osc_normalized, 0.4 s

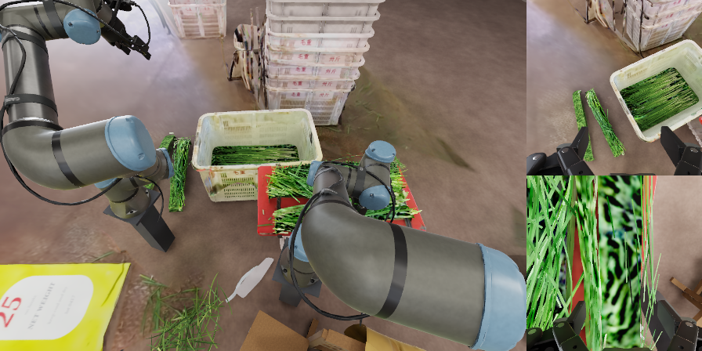R 256 -468 492, 0 1 -100, -88 -48 0, 88. L 371 410 862, 50 0 -87, -3 -100 -1, 88. Camera -316 -332 1305, 58 21 -79, 35 -94 0

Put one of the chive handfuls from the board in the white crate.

[-0.004, -0.006, -0.204, 0.000, 0.000, 0.000, -1.00, 0.000, 0.000, 0.000, 0.000, 0.000, 0.000, -1.00]
